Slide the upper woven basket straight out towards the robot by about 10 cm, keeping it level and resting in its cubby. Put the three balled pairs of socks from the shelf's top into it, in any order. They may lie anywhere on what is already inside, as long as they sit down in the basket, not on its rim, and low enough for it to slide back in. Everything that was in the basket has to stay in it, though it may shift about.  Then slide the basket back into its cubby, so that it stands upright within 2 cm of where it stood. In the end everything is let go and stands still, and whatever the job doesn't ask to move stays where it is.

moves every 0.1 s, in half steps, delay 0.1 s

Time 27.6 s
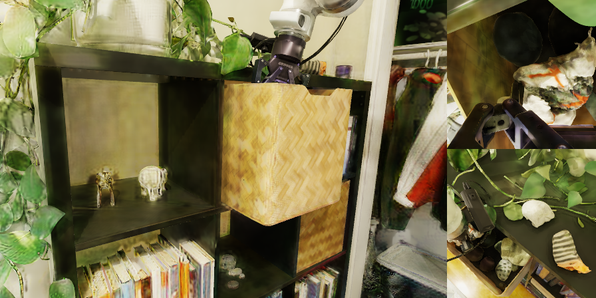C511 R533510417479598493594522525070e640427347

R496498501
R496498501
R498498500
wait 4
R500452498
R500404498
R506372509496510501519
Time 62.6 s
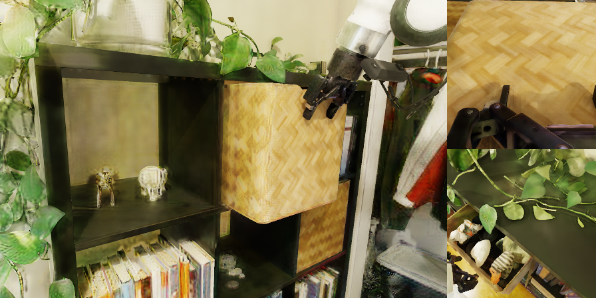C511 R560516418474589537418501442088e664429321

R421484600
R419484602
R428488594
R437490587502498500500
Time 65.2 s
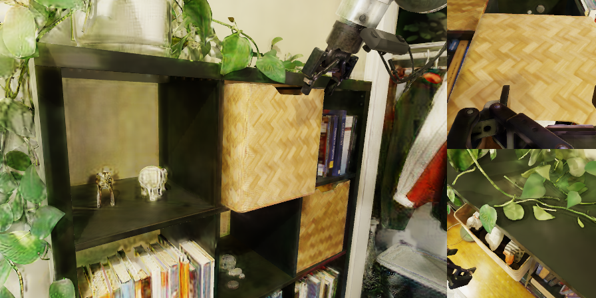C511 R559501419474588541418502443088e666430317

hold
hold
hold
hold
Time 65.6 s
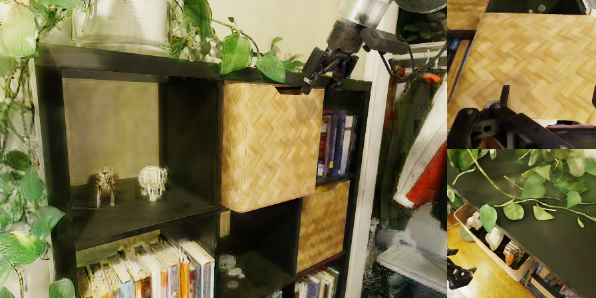C511 R559501419474588541418503443088e666430317

hold
hold
hold
hold
hold
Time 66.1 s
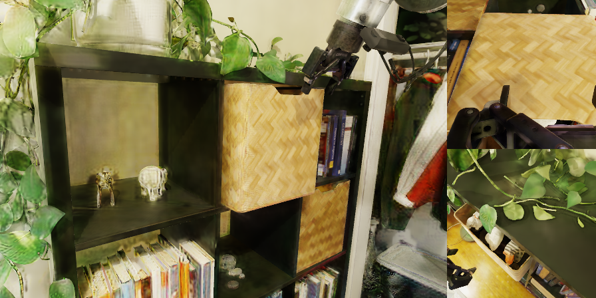C511 R559501419474588541418502443088e666430317

hold
hold
hold
hold
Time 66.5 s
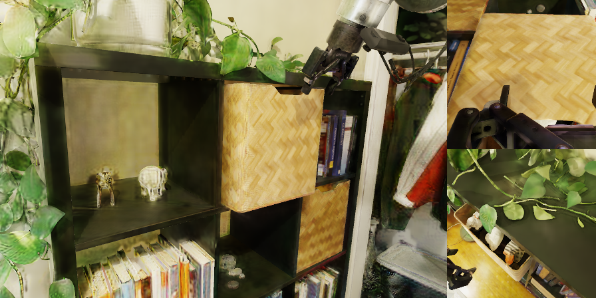C511 R559501419474588541418502443088e666430317

hold
hold
hold
hold
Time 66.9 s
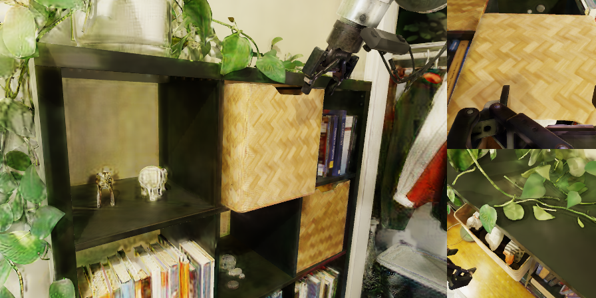C511 R559501419474588541418502443088e666430317

done
